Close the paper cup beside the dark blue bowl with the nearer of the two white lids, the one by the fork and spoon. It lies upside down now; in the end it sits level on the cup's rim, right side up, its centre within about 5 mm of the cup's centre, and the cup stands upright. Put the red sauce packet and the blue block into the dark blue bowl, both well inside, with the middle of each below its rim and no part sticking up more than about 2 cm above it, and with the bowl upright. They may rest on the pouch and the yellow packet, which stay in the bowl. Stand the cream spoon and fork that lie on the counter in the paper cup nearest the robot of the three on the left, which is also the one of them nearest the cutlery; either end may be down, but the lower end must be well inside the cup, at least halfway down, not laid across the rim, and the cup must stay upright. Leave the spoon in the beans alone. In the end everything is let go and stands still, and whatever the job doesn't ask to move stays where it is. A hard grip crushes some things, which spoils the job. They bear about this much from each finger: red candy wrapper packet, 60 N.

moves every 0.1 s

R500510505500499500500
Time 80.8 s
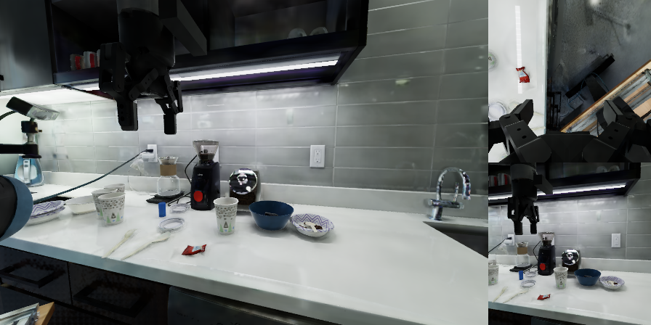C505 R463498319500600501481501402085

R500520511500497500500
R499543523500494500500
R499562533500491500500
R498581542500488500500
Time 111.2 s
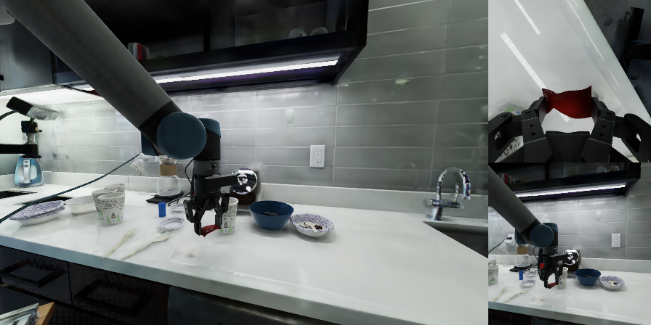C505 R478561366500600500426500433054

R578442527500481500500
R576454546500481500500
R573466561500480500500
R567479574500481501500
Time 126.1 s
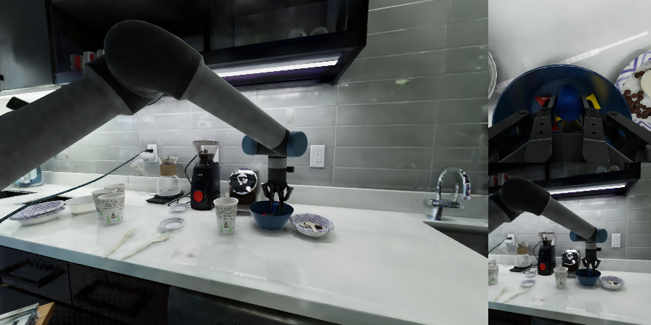C505 R535565416500600500582500443031

R499504500500500500519
R499503500500500500512
R499502500
hold
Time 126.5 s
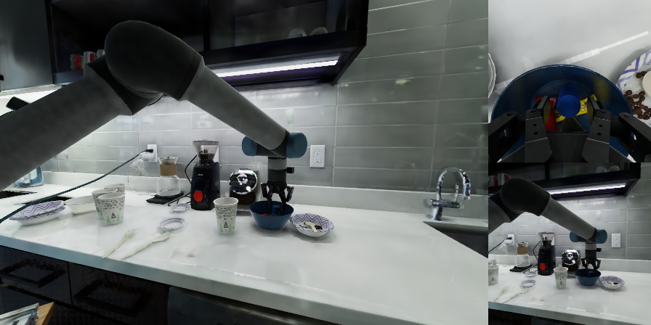C505 R535566416500600500582500443046

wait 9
R500488500
R500478500
R489460495500499500476
R479444489501499499476
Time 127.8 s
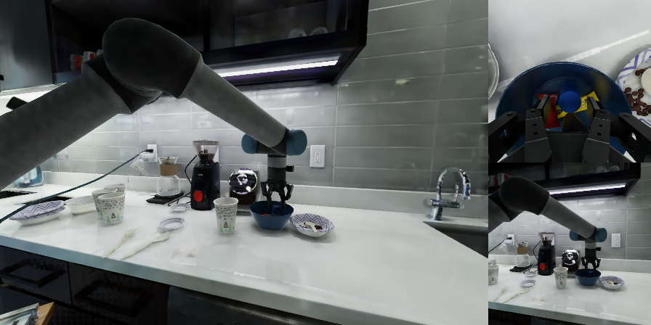C505 R533563416499600500582500443046

R457440478501498499476
R438440468
R422447460501498499491
R411453455
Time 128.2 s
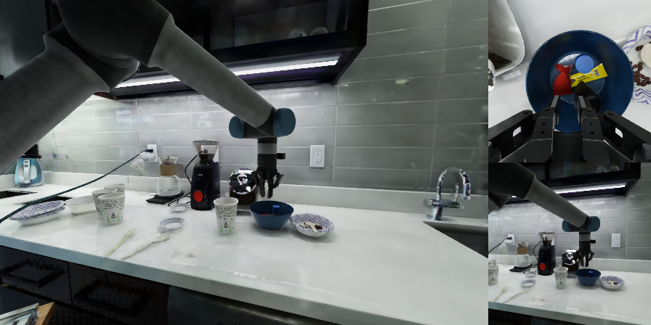C505 R521549409500600500583500444022

R405463452501498498500
R401471449502498498500
R399482448502498498500
R398491447502498499500
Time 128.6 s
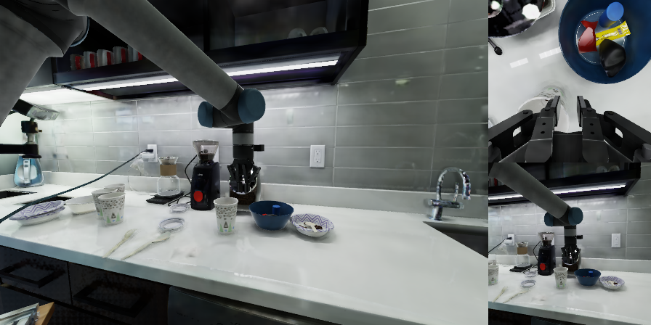C505 R498542398501600501584500445022

R398502447
R399510447501498499500
R400520448
R401527449501498499500
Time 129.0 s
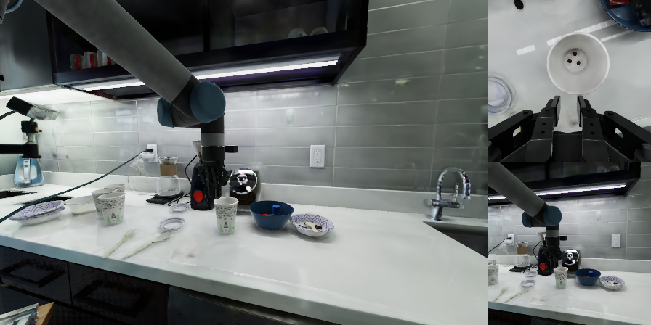C505 R473544385501600502585500447022

R402532449
R403535449502498498500
R404537450502498498500
R404538450502498498500
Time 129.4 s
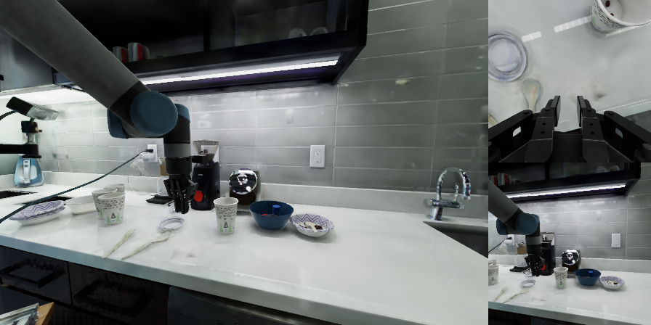C505 R450553374502600503585500448022

R408537452
R413535454
R428529462
R443523469
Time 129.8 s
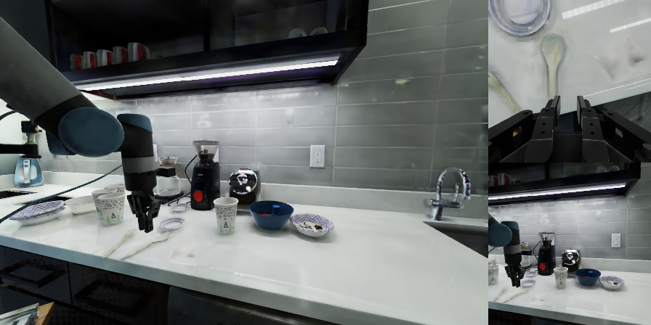C505 R429561363502600504586500449022

R462515479
R478508487
R488504493
R495501497
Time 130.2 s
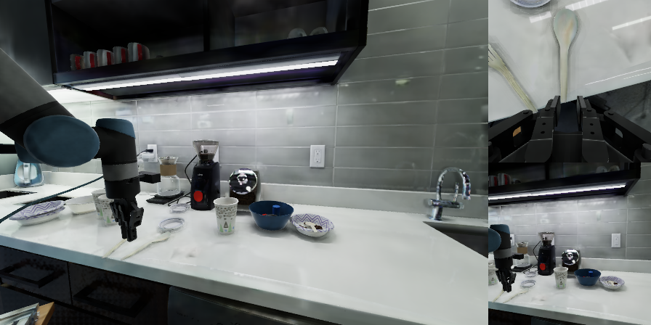C505 R422564359502600504586500449022

R498500498
hold
hold
hold
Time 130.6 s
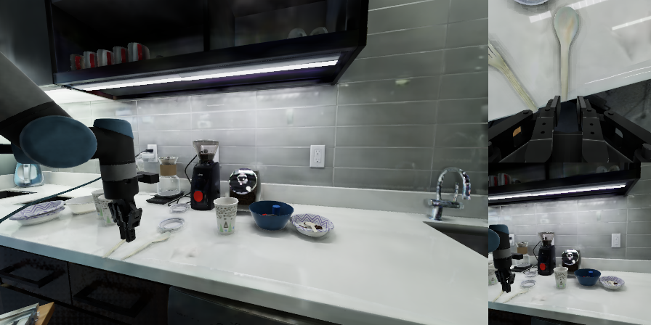C505 R421564359503600504586500449022

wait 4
R501507506
R501514511
R502524515
R502532517
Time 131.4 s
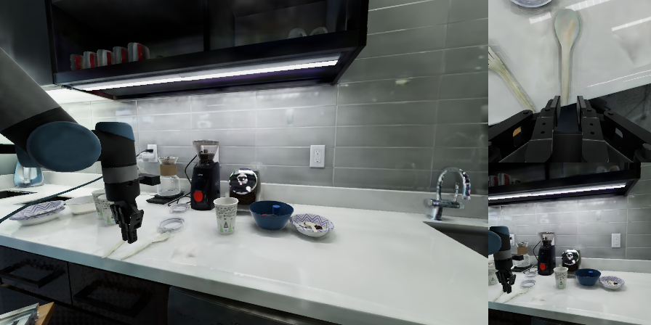C505 R422566360503600504586500449022

R502533514
R501533510
R501525506
R500518503
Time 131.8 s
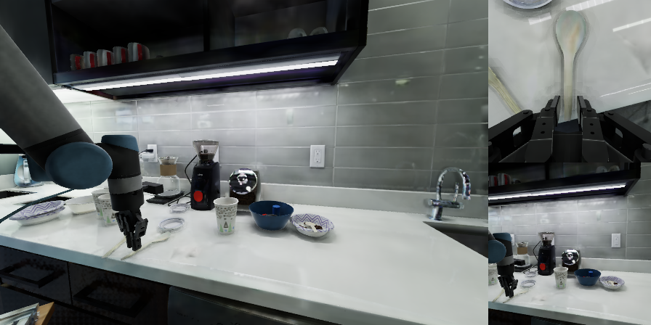C505 R422574363503600504586500449022

R500512501
R499508500
R499506500
R499504500
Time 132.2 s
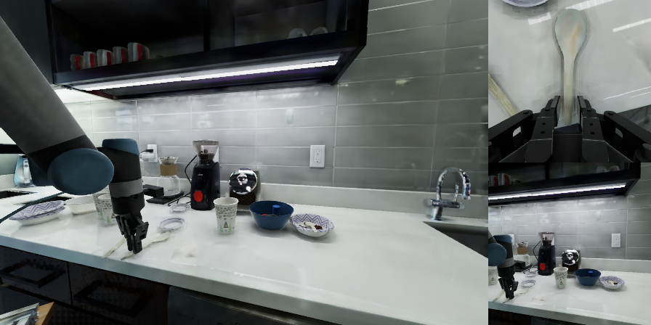C505 R422576364503600505586500449022

R499503499
R499502499
R499502499
R499502499
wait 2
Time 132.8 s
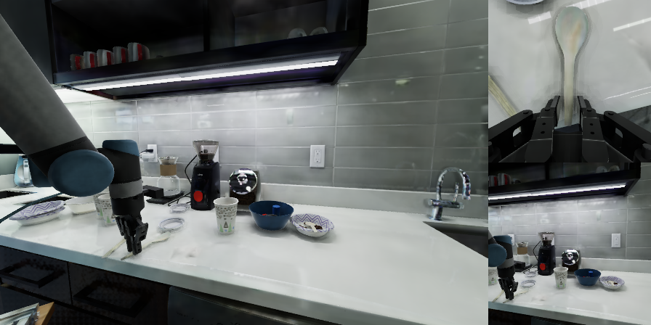C505 R422577364503600504586500449022

hold
hold
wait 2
R500499501501501500478
R500499501501501500478
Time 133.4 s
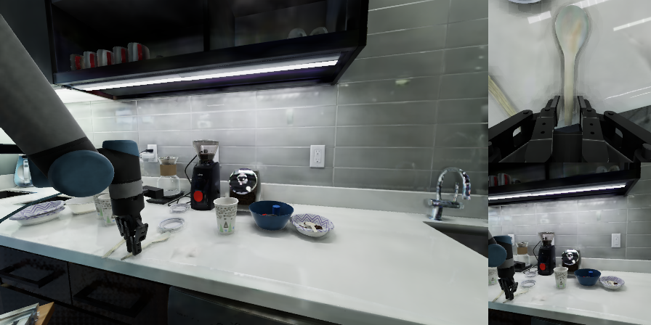C505 R422577363503600504586500449022

R500499501501501500478
R501499500
R501499500500500500490
R501499500500500500490
R501500500500500500490
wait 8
R499489501498500501490
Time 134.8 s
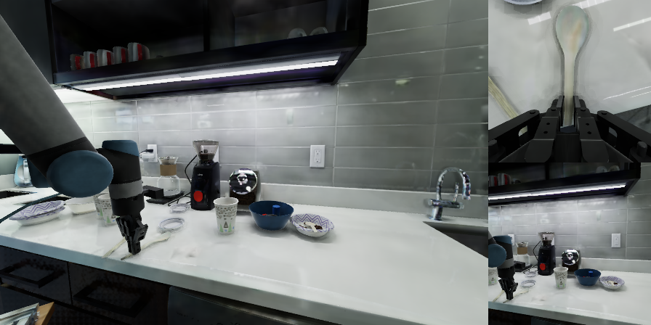C505 R422577364503600505586500448011

R498479501497500502490
R492457506493504507490
R485439511490509511490
R475423519487516517490
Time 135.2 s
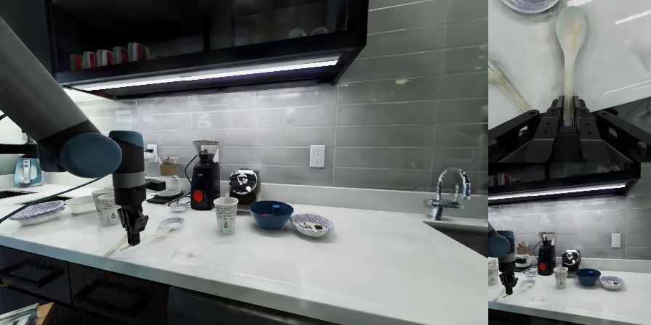C505 R421571364499600501585501447011

R466411525485521522490
R459404530483525525490
R455400532483527527490
R449403538481529529490
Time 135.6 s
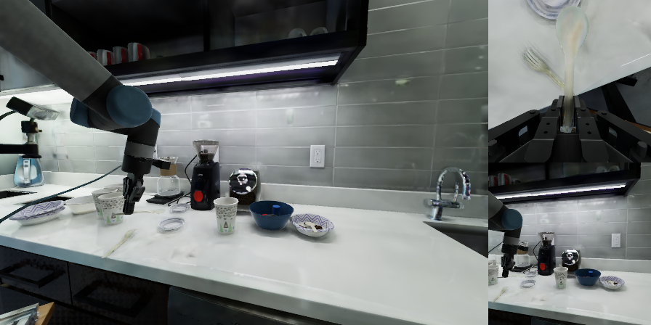C505 R412548372477597490571509430011

R444406542481530530490
R435419550480532531490
R429430557479532532490
R422448563479532531490
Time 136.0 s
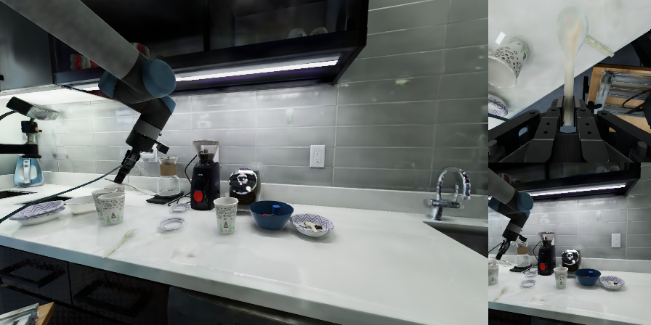C505 R398528384450585485548513413011

R418463568479532531490
R419478568480530529490
R421488566482527527490
R435495555485522522490
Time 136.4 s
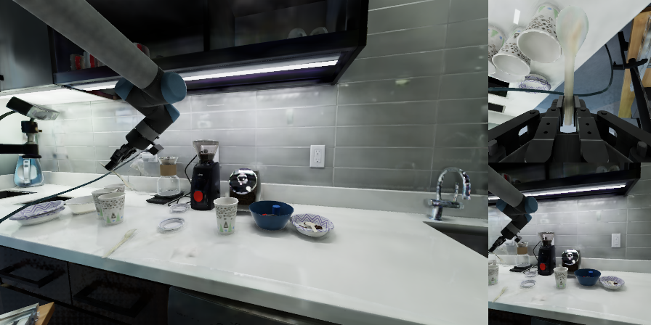C505 R379521400428568488522507403011

R447498545488517518490
R465500530491511512490
R478500518494507507490
R488501509497504504490
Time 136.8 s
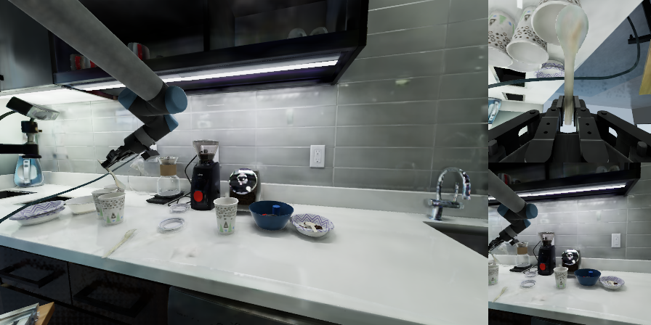C505 R369520409419558492510501401011

R494501504498502502490
R496501502
R498501500
R498501500
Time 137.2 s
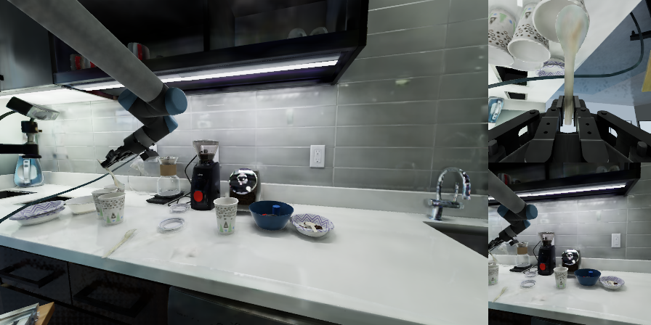C505 R368520409418557493509500400011

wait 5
R498501502500500505490
R494502504499500510490
R490505507498500519490
R488508509498500526490
